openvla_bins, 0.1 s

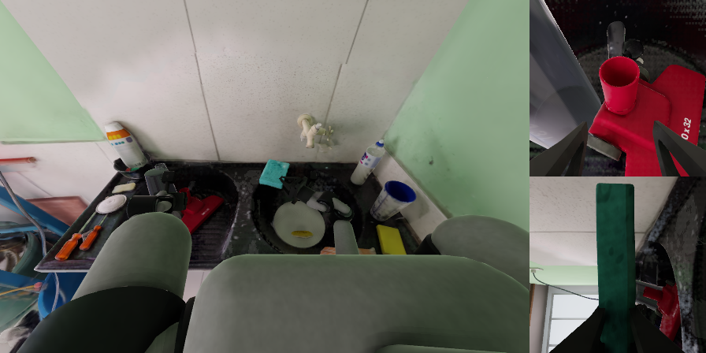R 63 13 653, -77 -48 43, -2 68 73, 15. L -354 95 689, -8 5 100, 100 2 8, 56. Base. Camera 609, 1 -69 -73

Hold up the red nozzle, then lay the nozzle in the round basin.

128 128 128 128 128 128 0 128 128 128 128 128 128 157 128 128 128
